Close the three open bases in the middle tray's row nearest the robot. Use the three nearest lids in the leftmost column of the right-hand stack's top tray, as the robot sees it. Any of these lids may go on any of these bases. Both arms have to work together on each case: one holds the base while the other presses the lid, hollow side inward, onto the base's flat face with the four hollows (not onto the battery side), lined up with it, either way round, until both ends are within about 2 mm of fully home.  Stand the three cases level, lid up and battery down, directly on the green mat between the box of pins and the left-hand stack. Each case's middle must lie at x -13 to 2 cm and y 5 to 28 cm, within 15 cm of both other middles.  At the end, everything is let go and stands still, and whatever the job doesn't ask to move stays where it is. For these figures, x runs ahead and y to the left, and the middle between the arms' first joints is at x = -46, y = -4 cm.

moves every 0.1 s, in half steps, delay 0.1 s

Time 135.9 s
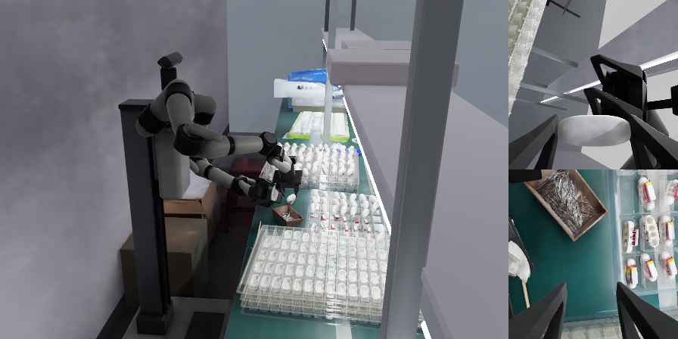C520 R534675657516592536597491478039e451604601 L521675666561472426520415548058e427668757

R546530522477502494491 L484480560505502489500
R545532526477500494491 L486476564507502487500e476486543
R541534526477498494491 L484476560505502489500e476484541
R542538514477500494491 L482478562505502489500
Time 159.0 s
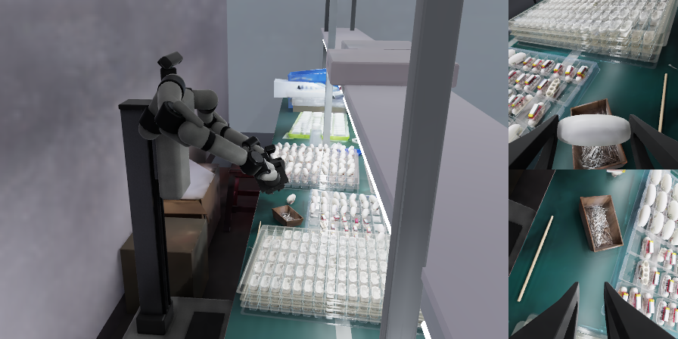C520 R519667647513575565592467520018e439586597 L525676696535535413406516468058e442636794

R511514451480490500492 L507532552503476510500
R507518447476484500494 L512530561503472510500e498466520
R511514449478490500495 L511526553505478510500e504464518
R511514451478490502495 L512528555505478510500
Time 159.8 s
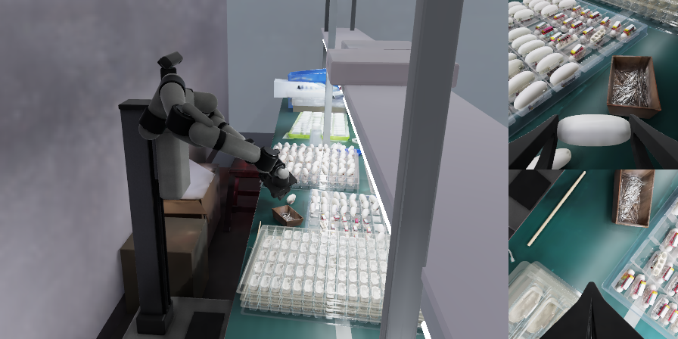C520 R522671637498589545581475553000e446589599 L529687718558543431422505438058e439629799

R509512451480490500500 L514532557505476508500e505484506
R509512453480490500500 L509544545505476510500e502502498
R509514447476484500500 L512552543503470510500
R509512451480490500500 L513540533503476508500
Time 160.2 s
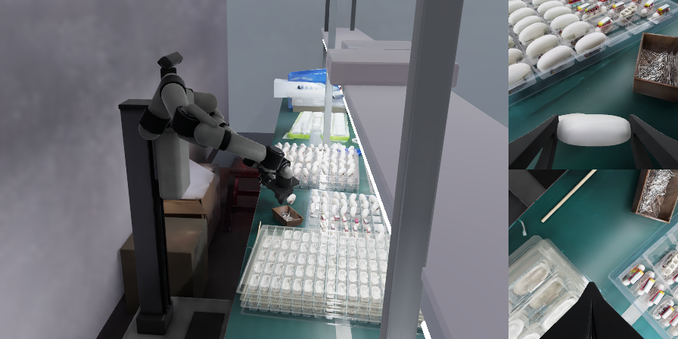C520 R523673633493594535573481565000e450590601 L531695727565549442432502426058e439629799

R509512453478490502500 L506544523501480508500
R508516443472482503500 L509552525503478508500
R512514441470480499500 L504550518503484506500
R512514442472480499500 L498536504500494504500
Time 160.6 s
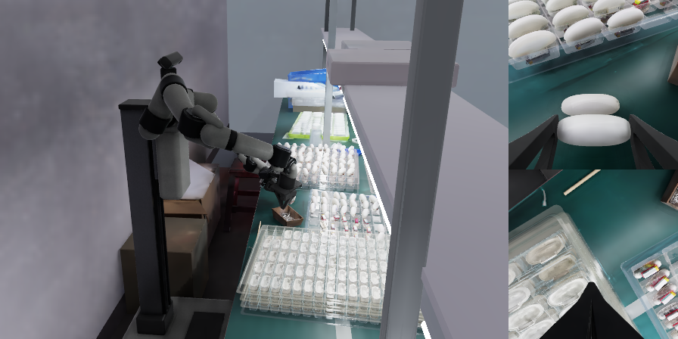C520 R524675627489598519562492578000e454592603 L534704732570553452443501418058e438635796

R510514441472480501500 L500522502
R510514441472480501500 L500516502
R506518443472478501500 L498510498500500500517e487516493
R507520445472480501500 L498506498498500500517e487516493
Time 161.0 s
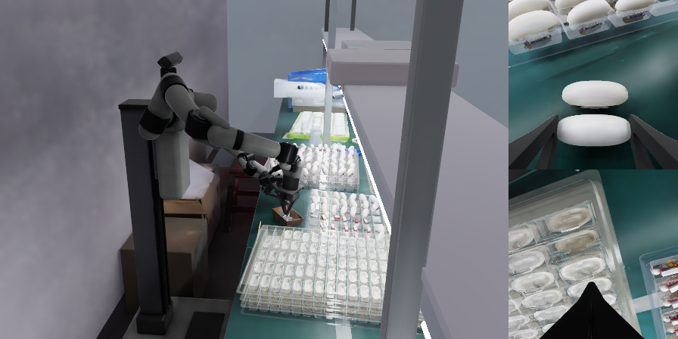C520 R527677619489599496541508591000e459594607 L534708733571553454445501416063e437639794

R501526450472480501500 L496506500500500502510
R497530452470480501500 L496502498
R492538457472480501500 L498494500
R490538463476480500500 L498490500
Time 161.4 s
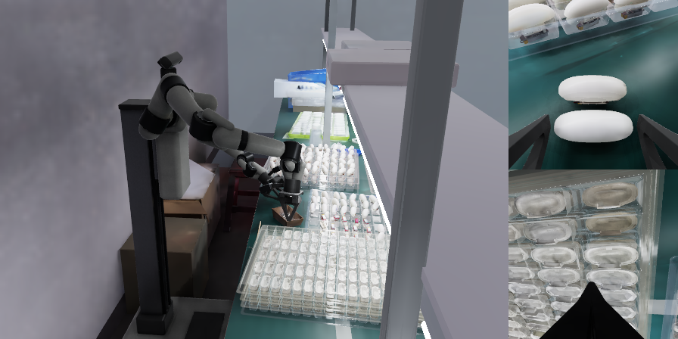C520 R529681612493596474523527593000e462596608 L533709732570553453445500417073e435639794

R491540471484488502500 L495478507
R489540473490496503500 L491468511e492478519
R490530477 L495476511e489488511
R492518479498506500500 L491486509
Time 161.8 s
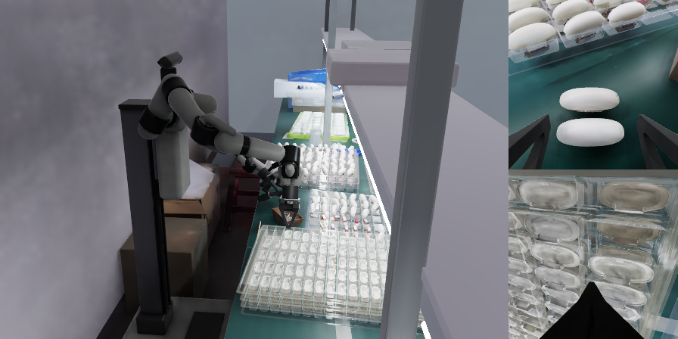C520 R528687611495594466513534593000e462599609 L534702733571552453444501417073e435637796

R496510476498508498500 L486488505
R493510475498508500500 L492480505
R493512475498508500500 L499480508
R496510476498508498500 L497486508
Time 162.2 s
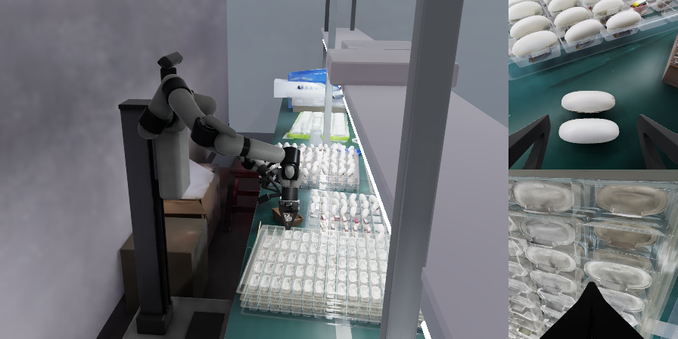C520 R528687611495594466513534593000e462600609 L532699733570553452444500417073e435634798

R494510477498508500500 L497490508
R493510475498508500500 L497490506
R496510476498508500500 L497490506
R494510477498508500500 L499490506
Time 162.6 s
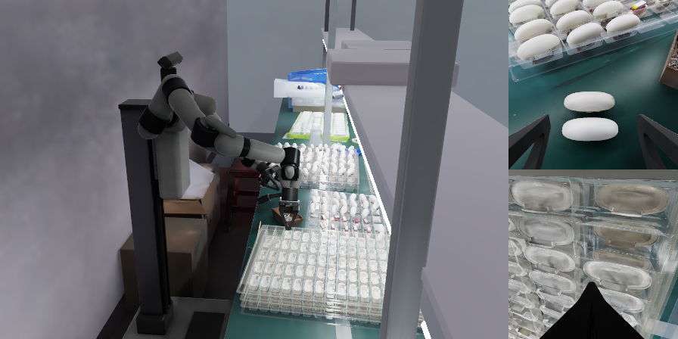C520 R529688611495594467513534593000e462600609 L531697734570554453444500417073e435631799

R494512477498508500500 L499490506
R494510477496508500500 L500492504
R494510477498508500500 L500496504
R492508477498508500500 L500498504
